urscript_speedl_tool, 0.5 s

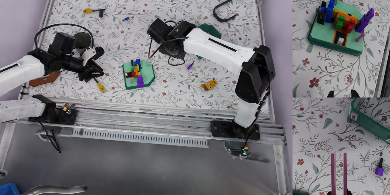R 123 724 451, 17 87 47, 93 1 -36, 15. L -191 754 358, 73 68 6, 33 -28 -90, 18. Camera 854, 0 95 31, 100 -1 0

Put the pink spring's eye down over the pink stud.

speedl(in_tool([-0.074, -0.114, -0.055, 0.22, 0.00, -0.37]), a=5) # right
rq_move(255) # right
speedl(in_tool([0.000, 0.000, 0.000, 0.00, 0.00, 0.00]), a=5) # left
rq_move(206) # left
